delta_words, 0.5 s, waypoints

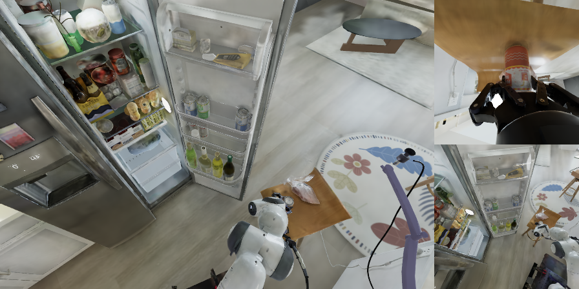R 436 1260 466, 75 58 31, -39 1 92, 67. Camera 1926, 0 81 58, 100 0 0

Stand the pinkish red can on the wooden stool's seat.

R right 2 down 22 away 2 tipaway 1 close 41
